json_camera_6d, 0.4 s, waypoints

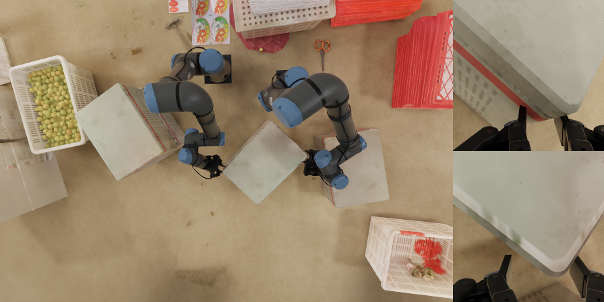R 454 32 1379, -21 -36 91, 7 -93 -35, 60. L -21 109 1449, 64 28 72, -13 96 -26, 30. Camera 1617, -11 13 -99
{"right": {"position": [0.454, 0.032, 1.379], "rotation": [-0.975, 0.013, -0.223, 0.068, -0.935, -0.349], "gripper": 0.060}, "left": {"position": [-0.021, 0.109, 1.449], "rotation": [0.761, -0.069, -0.646, -0.131, 0.958, -0.256], "gripper": 0.030}}

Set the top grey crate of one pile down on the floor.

{"right": {"position": [0.449, 0.031, 1.379], "rotation": [-0.972, 0.015, -0.235, 0.071, -0.934, -0.351], "gripper": 0.088}, "left": {"position": [-0.018, 0.108, 1.447], "rotation": [0.757, -0.069, -0.650, -0.128, 0.959, -0.251], "gripper": 0.080}}
